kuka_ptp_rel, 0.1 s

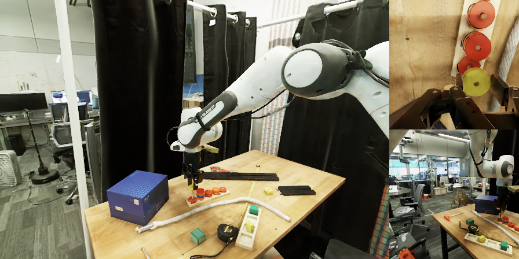R joints -12 39 10 -92 -8 130 -81, 690 -39 87, -1 -1 -100, -99 16 1, 35. Camera 136 473 532, 70 -67 -24, -69 -72 -2

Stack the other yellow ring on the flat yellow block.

PTP_REL {A1 -1.43, A2 -2.13, A3 -0.22, A4 -2.51, A5 0.55, A6 0.50, A7 -0.01}
GRIP(21.7)
